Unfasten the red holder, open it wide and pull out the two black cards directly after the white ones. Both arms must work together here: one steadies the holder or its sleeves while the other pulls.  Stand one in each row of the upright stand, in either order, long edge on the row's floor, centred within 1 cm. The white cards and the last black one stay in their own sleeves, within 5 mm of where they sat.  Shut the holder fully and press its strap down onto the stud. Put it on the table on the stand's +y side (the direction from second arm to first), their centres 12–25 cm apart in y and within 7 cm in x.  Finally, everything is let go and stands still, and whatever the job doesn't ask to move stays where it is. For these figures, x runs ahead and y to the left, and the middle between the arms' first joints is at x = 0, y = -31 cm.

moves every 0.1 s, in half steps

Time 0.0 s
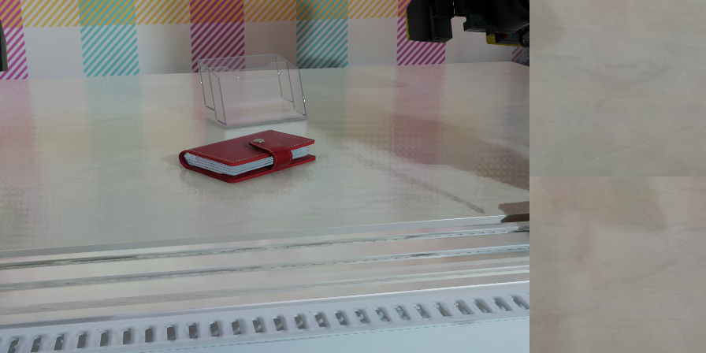C518 R553525456468541585595510531093 L414530436487548586599497517093

R494498485490496501460 L526498487496494499460
R488496468479492503460 L554496475492490497460
R484490457473490504460 L574492464490486497475
R478480453471486506460 L568484459491478495495
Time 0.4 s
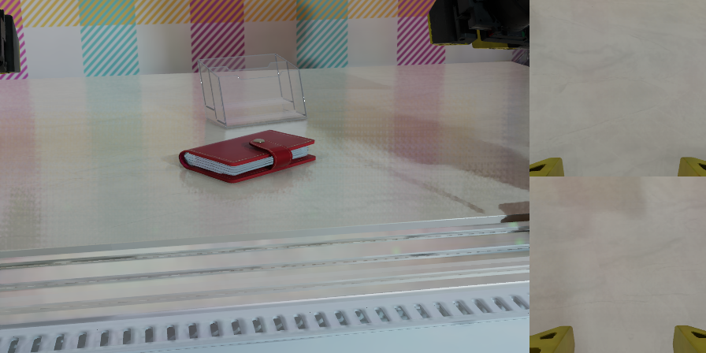C518 R553526452467548582594512531044 L424530434489551585599497515052

R474482452469484508460 L555490453489470494500
R473488450464484509475 L549494454486466496500
R471490445462482509492 L548488458486464496500
R470490443462482509500 L551476465491464495500
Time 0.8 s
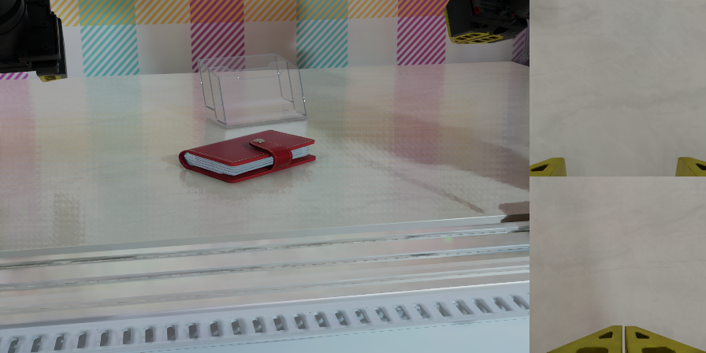C518 R550525446462558572592519534000 L437531427485558580598498521050

R470486441462482509500 L549470467493464495500
R470484439464482509500 L548472462492464497500
R470482439464482509500 L548476458490462499500
R470482439464482509500 L549484456488464500500
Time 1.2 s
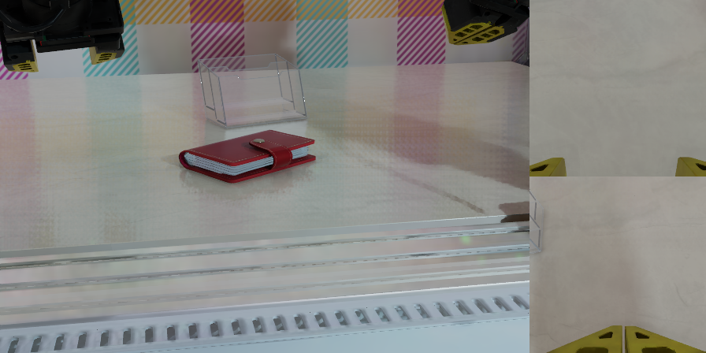C518 R547524437456570556589529535000 L453526422480563575595494531050

R468480437464482509500 L545498452486464502500
R469478435464482509500 L541504449485464504500
R469476435466482509500 L541504451487466504500
R471474435466482511500 L543504452489466507500
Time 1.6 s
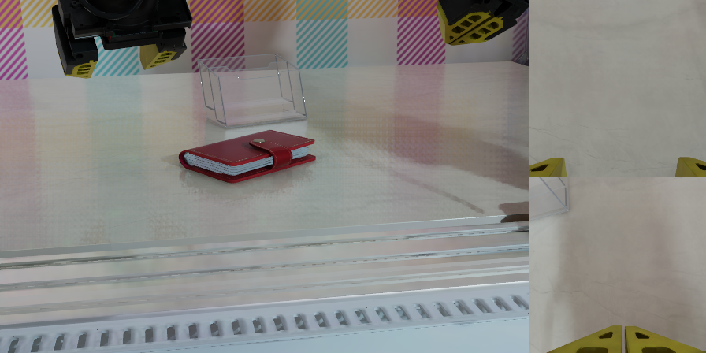C518 R544524430451577540586537534000 L466528416475569568591493541050

R471474433466480511500 L543504452489468507500
R471474433466480511500 L541506451489470507500
R471476433464480509500 L539506451489470509500
R471480431462480509500 L541506451489472509500
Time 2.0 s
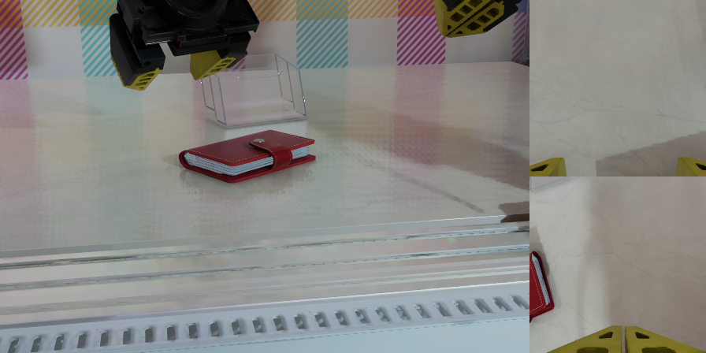C518 R541521423446580526583545533000 L479530411470573561586493551050

R471482431460480509500 L545508450487472508500
R478486444471484508500 L546510446485474508500
R483488459481488507500 L544510444483474508500
R488488472489490507500 L538510447484476510500
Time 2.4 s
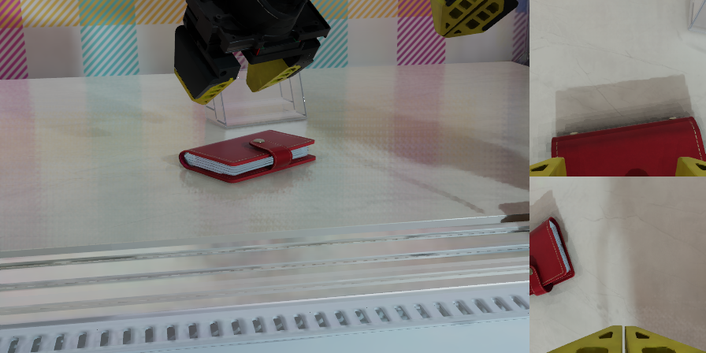C518 R540521417445582513581550531000 L493532405467577554581493559050

R488486482493492507500 L514506456486480512500
R490486486495492507500 L506504460488484514500
R490486488495492507500 L499502464488486514500
R491488491497494506500 L505500466488488514500
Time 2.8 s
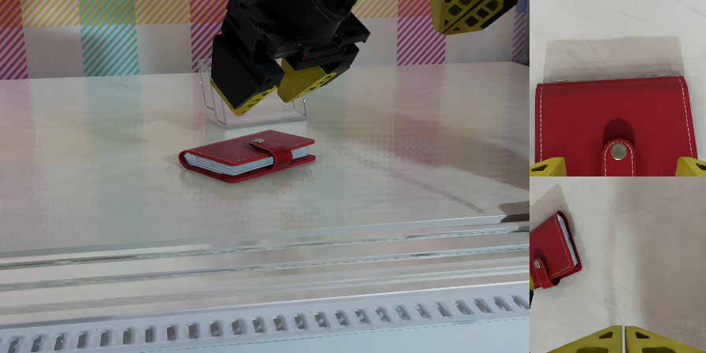C518 R539520416443581511579552532000 L499533402465580549576494564050

R495492493 L503500466488490514500
R497496495 L496500469490490515500
L490500472492492517500
L487500476492494517500
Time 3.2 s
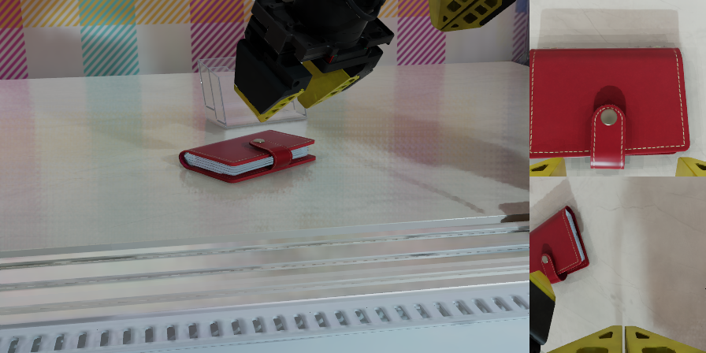C518 R538519415441580509578553532000 L503534399465582545574495567050

L489498478492494517500
L489498478492494517500
L489498478492494517500
L483498479494496517500
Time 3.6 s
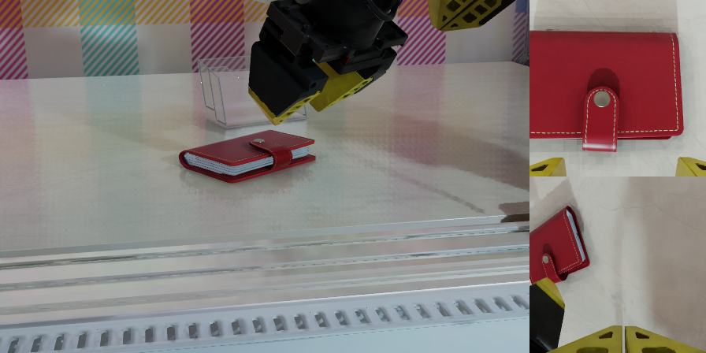C518 R538519415441580509578553532000 L506535398464583543572495569050

L476496481494498517500
L474494482496498518500
L474494484496498518500
L474494486496500518500
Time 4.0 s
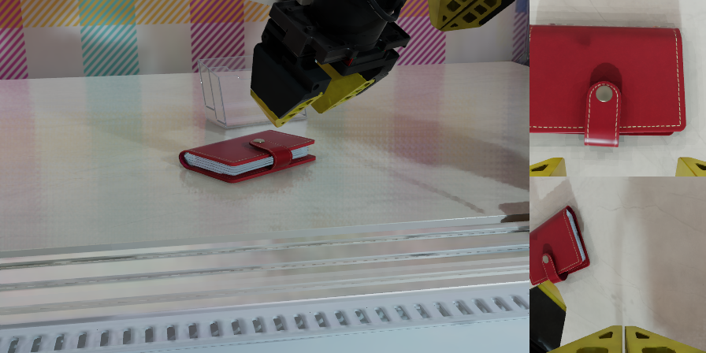C518 R538519415441580509578553532000 L506535398464583543572495569050

L474494486496500518500
L475494488496500518500
L479496491496500514500
L483496494498500512500
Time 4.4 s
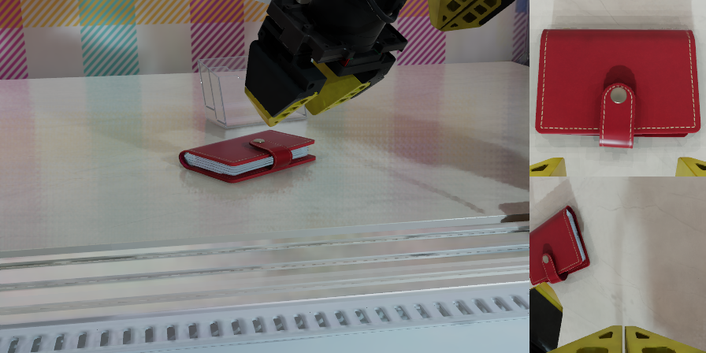C518 R538519415441580509578553532000 L504535396460582541572500570050

L486496496499500508500
L492496499
L496498501
hold
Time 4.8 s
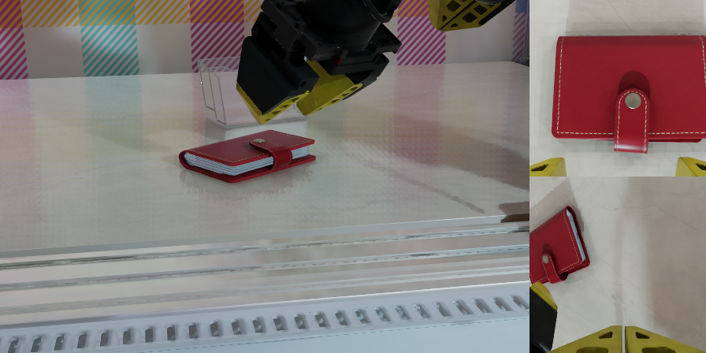C518 R538519415441580509578553532000 L503534396457581540572503570050

hold
hold
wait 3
L496510514497500495500
L491520523493500491500
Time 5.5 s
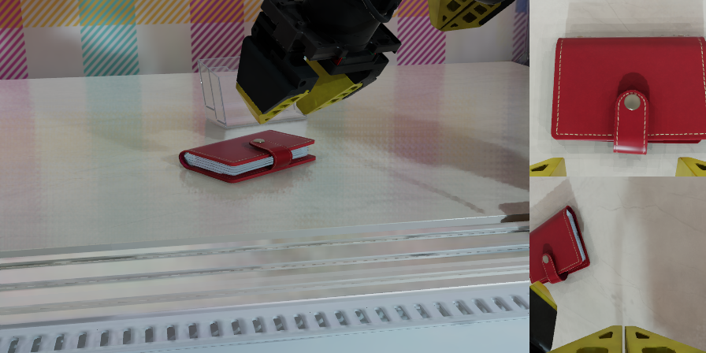C518 R538519415441580509578553532000 L503535396457581541572503569050

L491520523493500491500
L490524525490500488500
L497518524488502484500
L499518520488502482500
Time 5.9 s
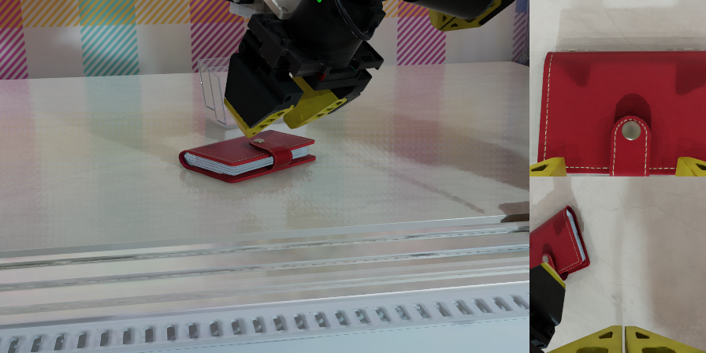C518 R538519415441580509578553532000 L499539400457582538571505570050

L504512515488502482500
L509504511492502483494
L511500506494504483494
L508502503496502485500
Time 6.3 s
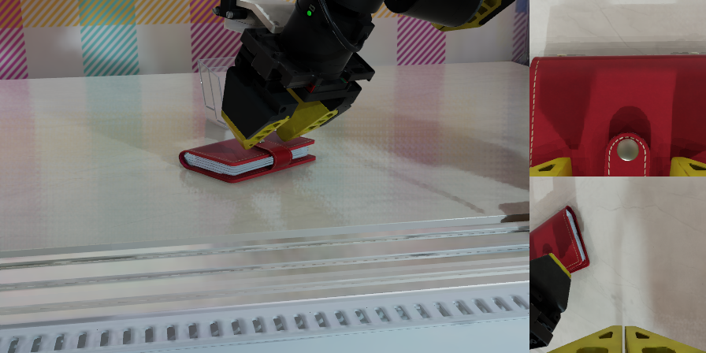C518 R538519415441580509578553532000 L499542401458583536572506569044

L508502503496502485500
L509500505496502485500
L509502505496502485500
L507504505496500487500
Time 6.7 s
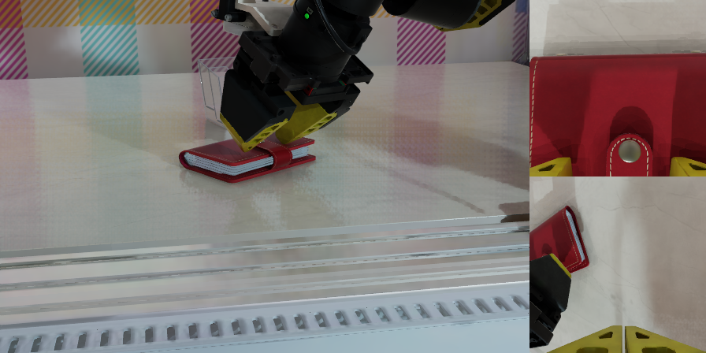C518 R538519415441581509578553532000 L499542401459584536572506569044

L509506505496500487500
L509506505496500487500
L509506505496500487500
L509506505496500487500
L509506505496500487500
L509506505496500487500
L510504503498500488500
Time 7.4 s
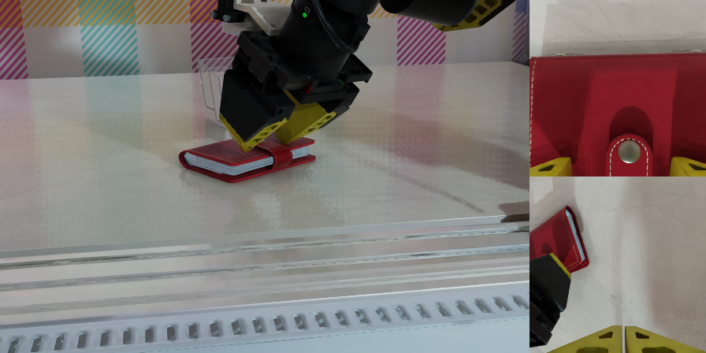C518 R538519415441581509578553532000 L499542401460585536573505569044

L510504503497498490500
L510504503499498492500
L508504503501500494500
L508504503
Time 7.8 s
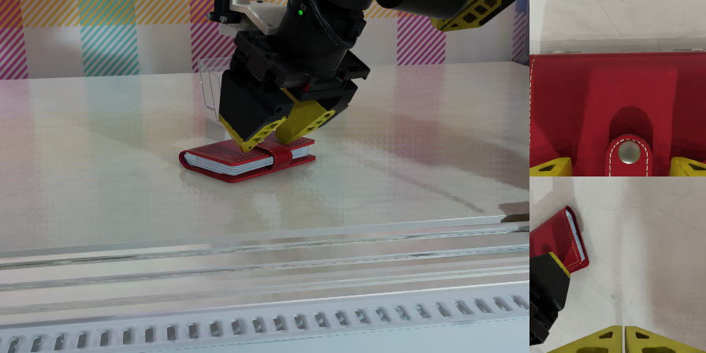C518 R538519415441581509578553532000 L499542401462586534572504569044

L506504503
L506502503
L506502503
L506502503
L506502501
L506502501
L506502501
L506502501
L506502503
L504502501
R500500500500500500504 L504502503500500498494
L504502501500500498494
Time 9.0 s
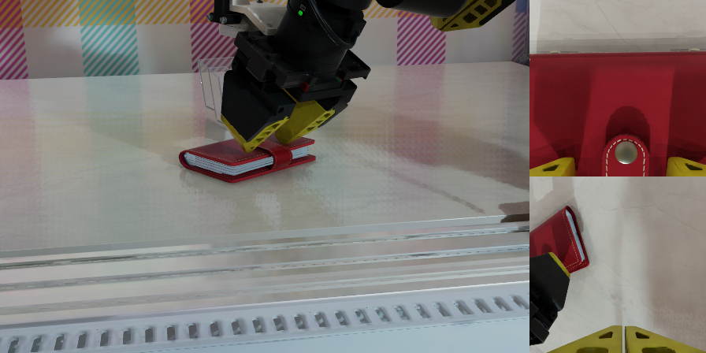C518 R538519415441581509578553532000 L499542402463586535572503569040

L504502501500500500488
L500502498500500500488
L499502496498500502488
L495502493497500504488
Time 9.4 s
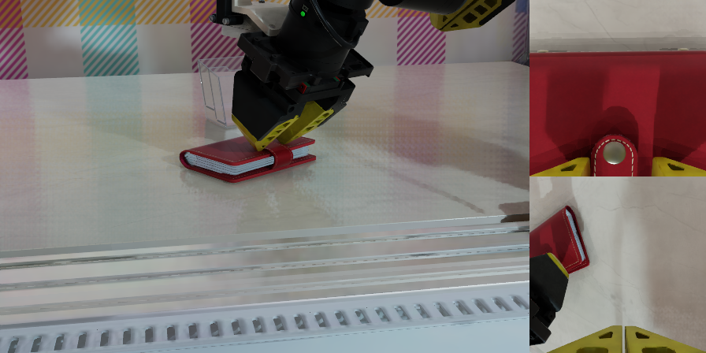C518 R538519415441581509578553532000 L500542402465587536572501569025

L495502493497500504488
L493502493497500506488
L493502493497500506489
L493502493497500506494
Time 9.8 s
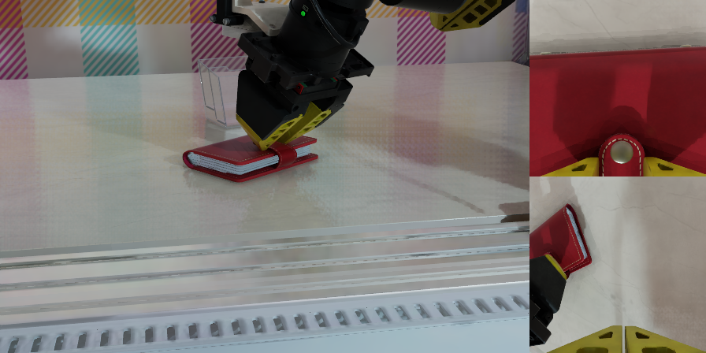C518 R538519415441581509578553532000 L500542402465587536572501569019

L493502493497500506494
L489486490497502504494
L487472490499506504504
L463466475499520504500
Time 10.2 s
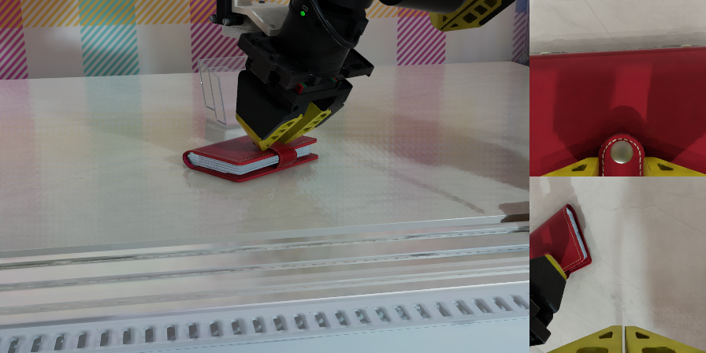C518 R538519415441581509578553532000 L500542402466587536573500568019

L439460461499534504500
L416458448499544506500
L418454452501550506500
L450454471504542503500
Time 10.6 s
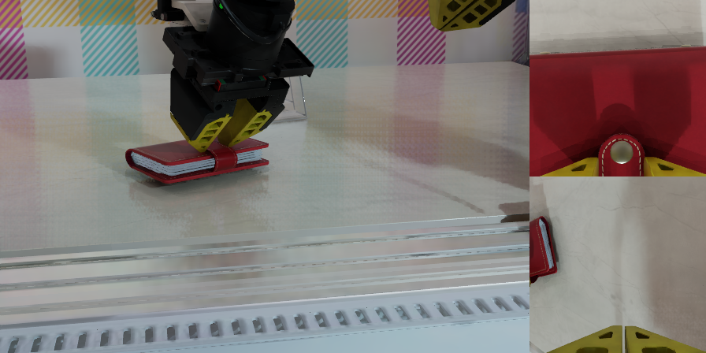C518 R538519415441581509578553532000 L488541395471588538582503557020

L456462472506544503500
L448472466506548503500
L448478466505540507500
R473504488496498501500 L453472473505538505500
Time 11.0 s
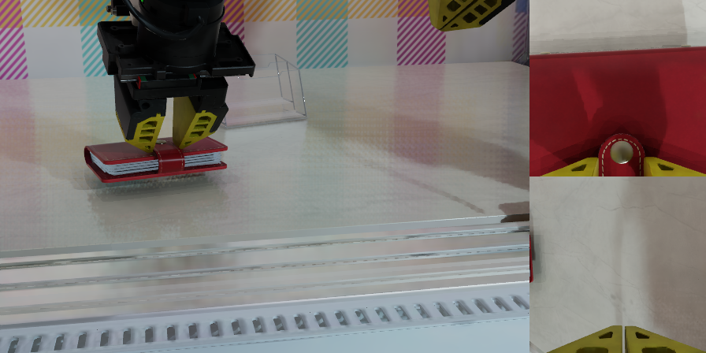C518 R538519415441581509578553532000 L479539389481588543593502538017

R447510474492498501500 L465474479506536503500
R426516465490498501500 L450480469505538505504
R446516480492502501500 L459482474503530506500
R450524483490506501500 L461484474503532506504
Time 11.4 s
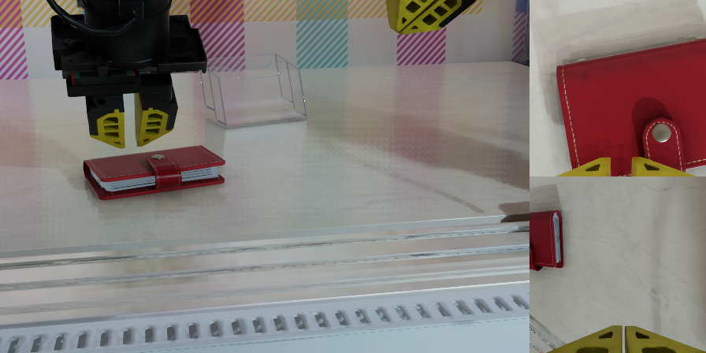C518 R527519409441581502576555535000 L473537386489588547597500523008

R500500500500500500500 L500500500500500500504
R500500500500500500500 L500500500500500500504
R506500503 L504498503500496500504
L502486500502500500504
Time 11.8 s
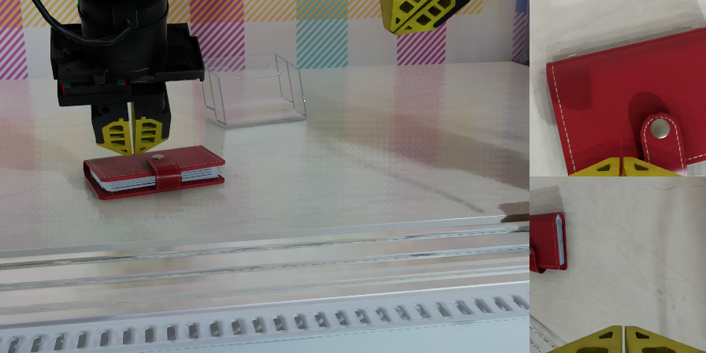C518 R526519408441581502576555534000 L473539386491588547598499520000

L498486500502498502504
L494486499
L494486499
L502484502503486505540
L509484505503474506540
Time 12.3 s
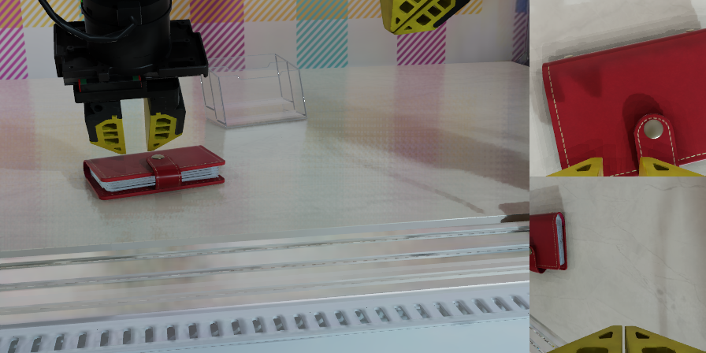C518 R526519408441581502576555534000 L474539386492588547598498521016

L503488505503476508529
L496494501502474512507
L486494500502472516500
L490492503504472517500
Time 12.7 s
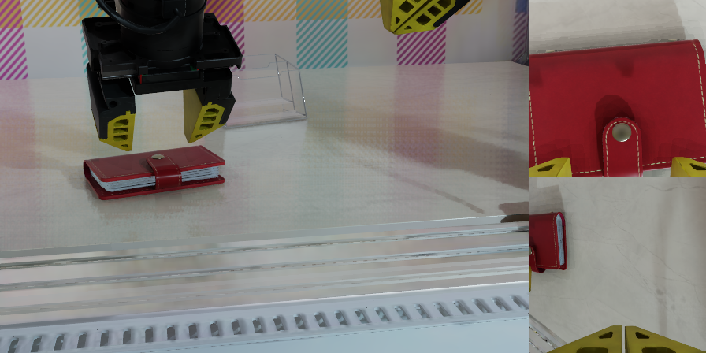C518 R526519408441581502576555534000 L479538388486588545594497534045

L489494505504478515500
L483496504504484515500
L483496506504488515500
L481496505504492515500
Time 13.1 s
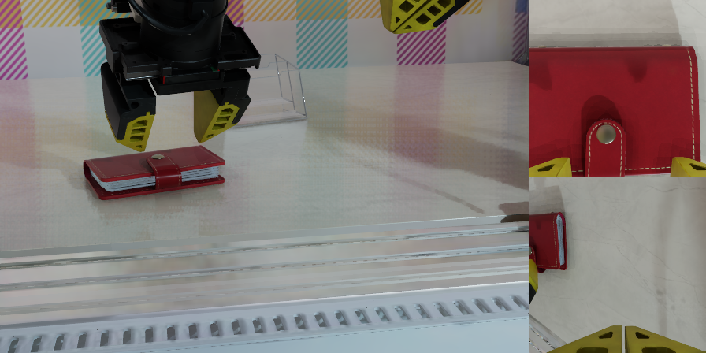C518 R526519409441581502576555535000 L481538389483588544591498541045

L479494503504494515500
L476492501504496515500
L478492501504496515500
L478492501504496515500
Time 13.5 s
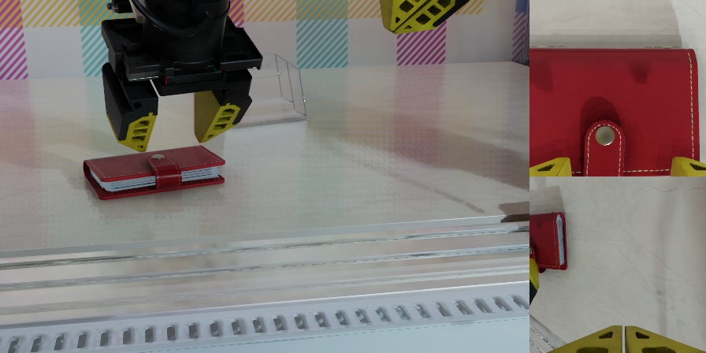C518 R526519409441581502576555535000 L480538389481588544591498542045

L478494501502496512500
L480494499502498512500
L484496498501500508500
L492498499
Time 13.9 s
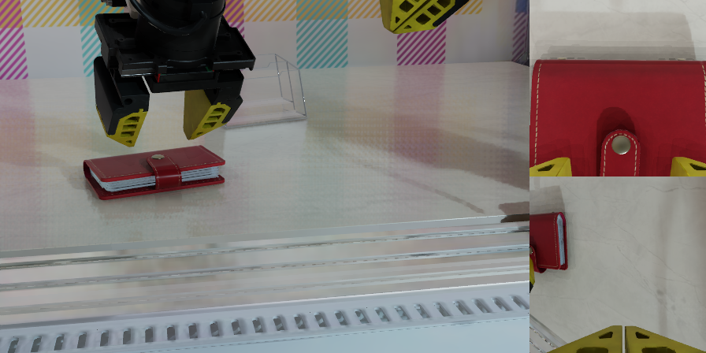C518 R526519408441580502576555535000 L478537389477586545590502543045

hold
hold
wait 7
L504508501
L504516501
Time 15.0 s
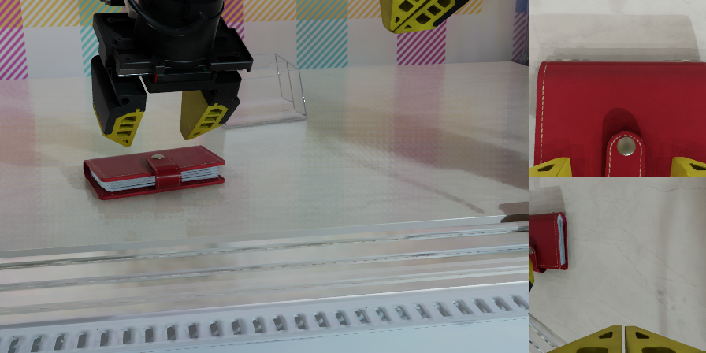C518 R526519408441580502576555535000 L477537389476586545590503543045

L506514501
L508516501
L508518501499502494500
L510520501499502494500
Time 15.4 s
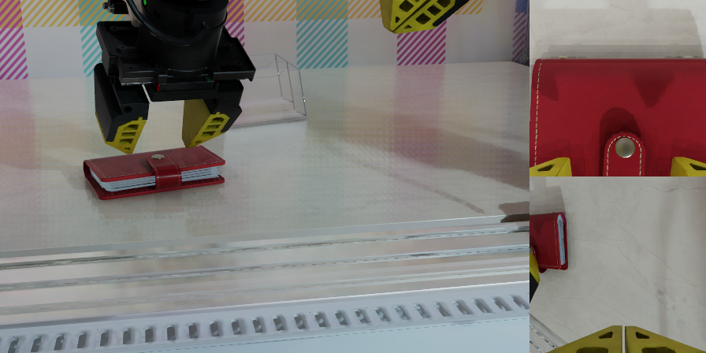C518 R526519408441580502576555535000 L478539389475586545590504543045

L506520501
L500524498
L498524498
L497526495
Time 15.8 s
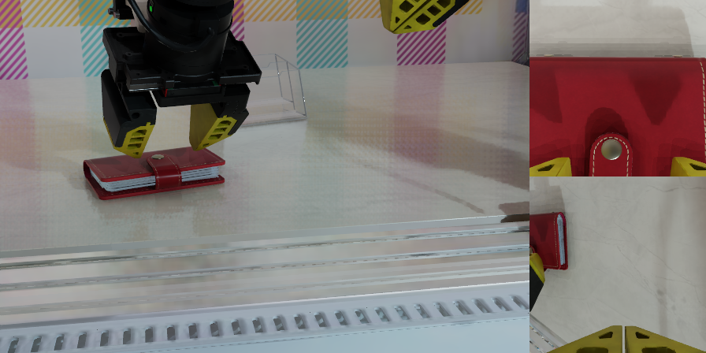C518 R526519408441580502576555535000 L479540390477586545590502543045

L495524495
L493520495
L493516495
L493516495
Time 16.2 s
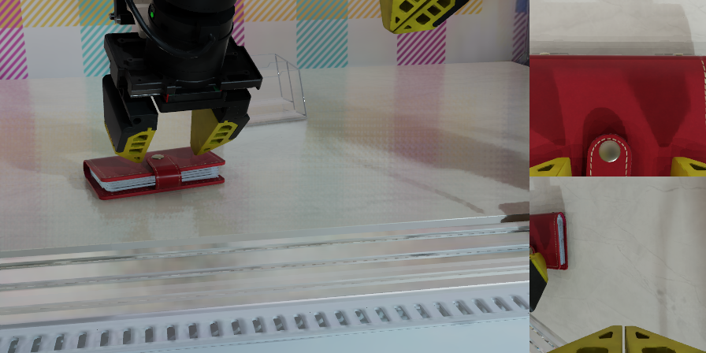C518 R526519408441580502576555535000 L479541390477586545590502543045

L493516495
L493516495
L495512495
L500508498
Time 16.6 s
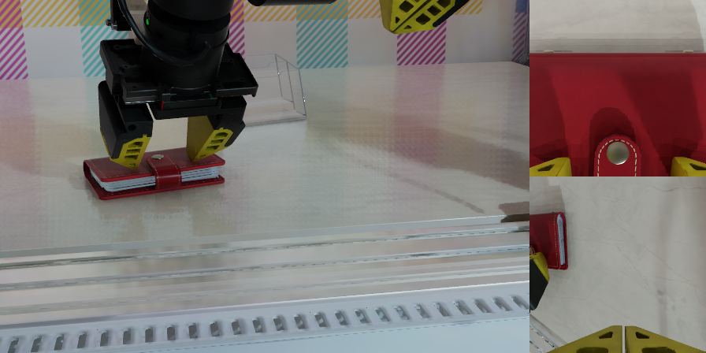C518 R526519408441580502576555535000 L478542389477586545591502542045

L501506496
L501506496
L503506496
L501506496
L501506496
L503506496
L503506496
L503506496
L503506496
R500500500500500500490 L503506496498500498492
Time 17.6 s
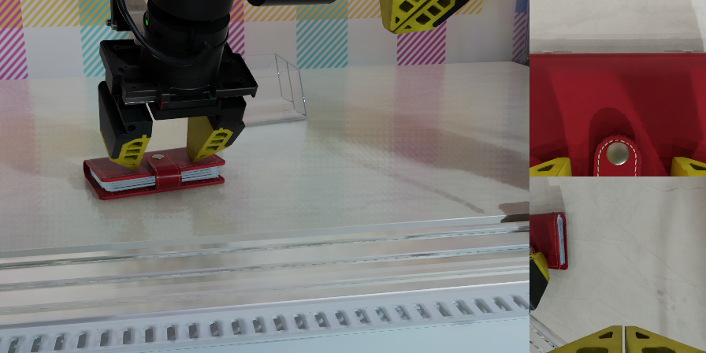C518 R526519408441580502576555535000 L479542389477586545591502542044

R500500500 L503506496498500498492
L499506496498500500485
L495504493496500501485
L493504493496500501485
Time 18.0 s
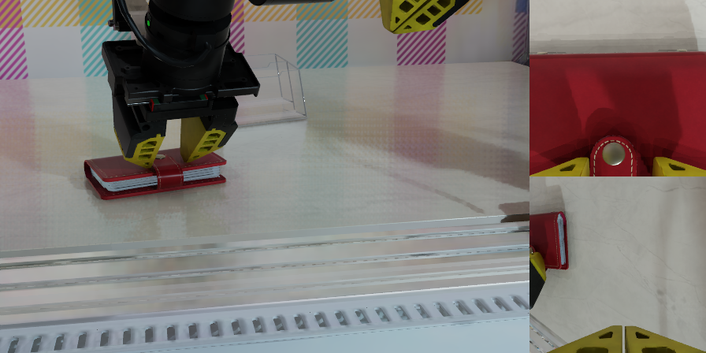C518 R526519408441580502576555535000 L479542390478586546591501542026

L497504494496500501485
L499504494496500499485
L501506496498498500487
L501504496498498500488
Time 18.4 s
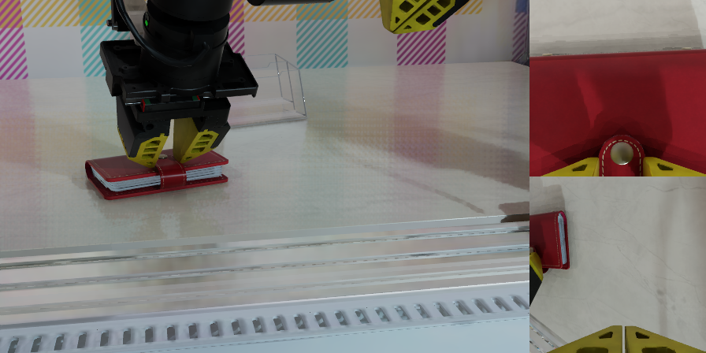C518 R526519408441580502576555535000 L479542389478586546591502541019

L501504496498498500492
L499504496498498500492
L499496496498500500492
L497486495
L486480488498510500490
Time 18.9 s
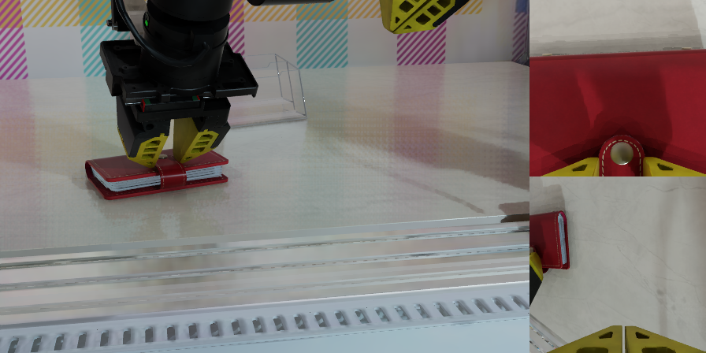C518 R526519408441580502576555535000 L479542389478586546591502541019

L473474480498518500490
L458472470498530500490
L450472469498538500490
R474508486496500499500 L459474476502538498490
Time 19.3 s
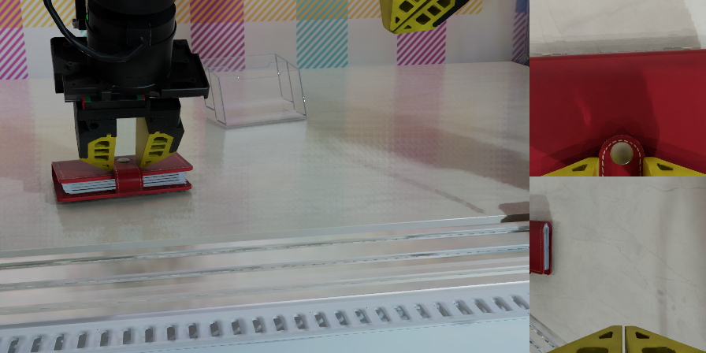C518 R526519408441580502576555534000 L470541383483588545596504528019

R447514474492498501500 L472476484504536499490
R426520467490498501500 L481478489506534497490
R444520480492502501500 L494478499509524495490
R445524486492508499500 L492478497507524495490
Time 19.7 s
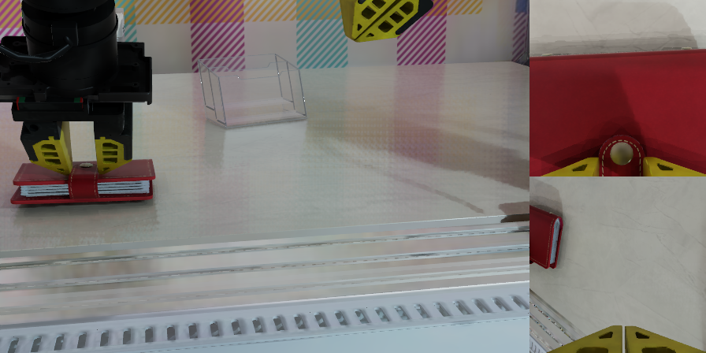C518 R517520403440580494573558536000 L465541380489588545599505514019

R440526483492508499500 L490480497507524495490
R423532475490506499500 L483480492507528493490
R442526482494506499500 L490480497507520495490
R443526488496510499500 L496484499507518495490
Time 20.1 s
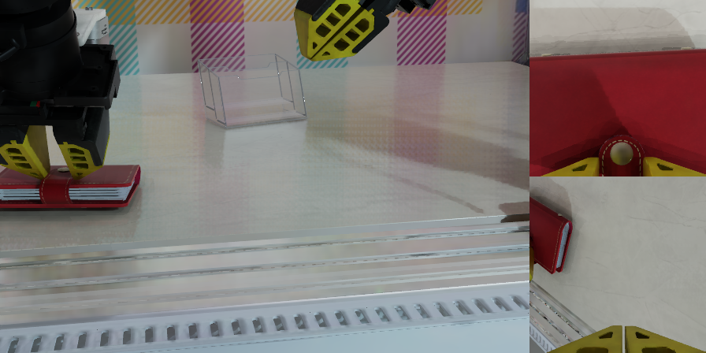C518 R507523398440579488573560532000 L461541376496589546600504500019

R437524487496510501500 L498490502507516495490
R422530481494508501500 L490494499509516495490
R439524487496506501500 L494492501507512495490
R438522493498508502500 L499492504505508497490
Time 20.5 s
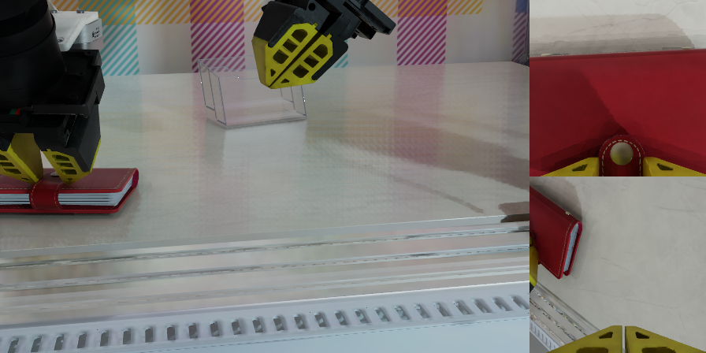C518 R498528392442579482574561529000 L460542376501588548600502493019

R430522496499508504500 L501494504
R420528491499508506500 L501496504
R433522491501506506500 L499496504
R440516498501508506500 L501498504
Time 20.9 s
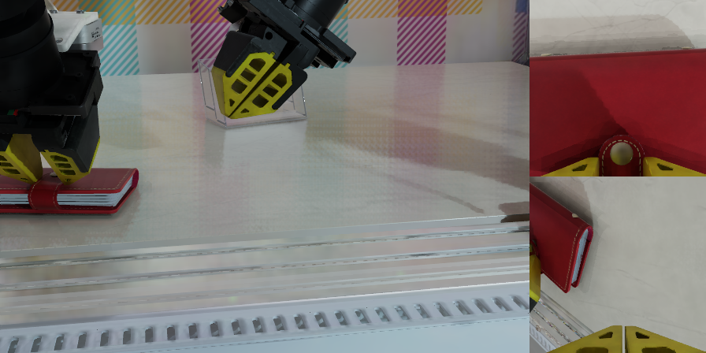C518 R490533389443579478575561526000 L460542376502588548600502492019

R443512504503508506500 L502500502
R445512502503506506500
R452512499503506506500 L500500502
R460508500503506506500 L502502502
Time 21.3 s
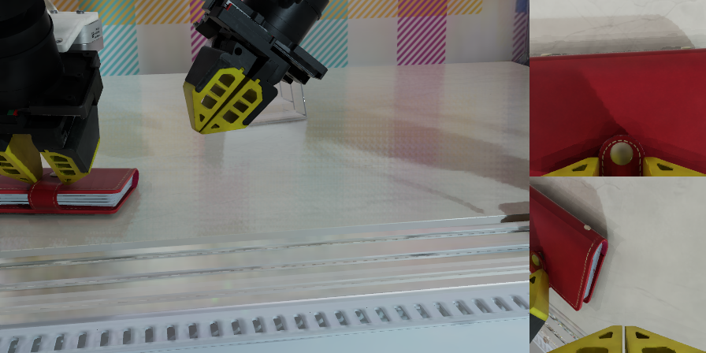C518 R485536387442578477574562524000 L460542376502588548600502492019

R463506503505506507500
R465504503505504505500
R467504503505504505500 L499502504
R467506503505504505500 L500502502
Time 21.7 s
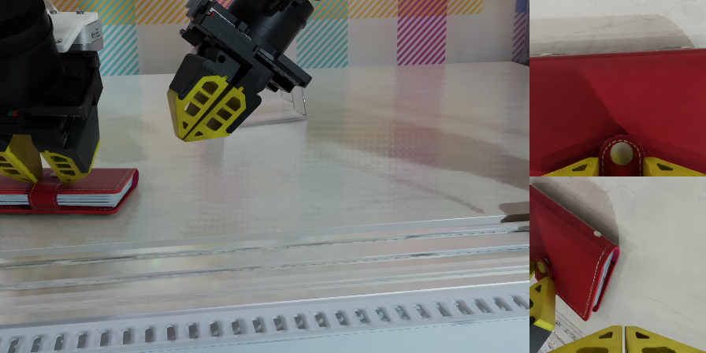C518 R481537386441577476574563523000 L460542376502588548600502492019

R469508502503504505500 L502504502
R475506503504504503500 L501502504
R479502505505504505500 L501502504
R481498505507504505500
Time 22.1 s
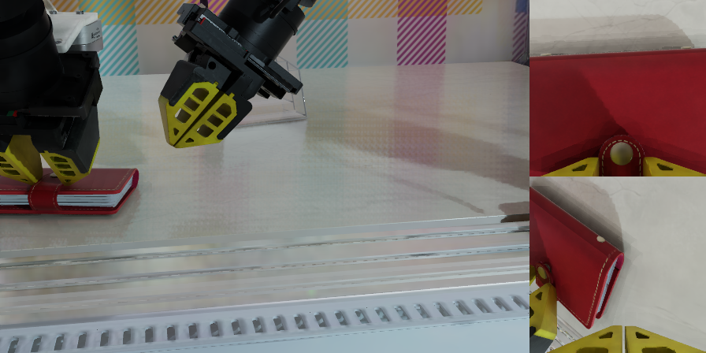C518 R480538386441577476574564523000 L460542376502588548600502492019

R483498506505504505500
R485500504506504503500
R487500504506504503500
R489500505506502503500
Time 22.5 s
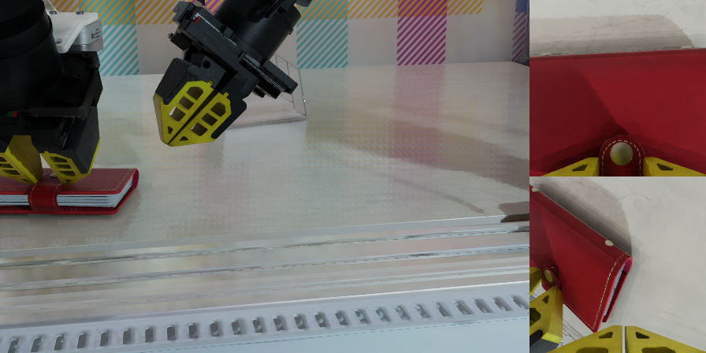C518 R479537386440577477573564523000 L460542376502588548600502492019

R493502505
R497502506
hold
hold
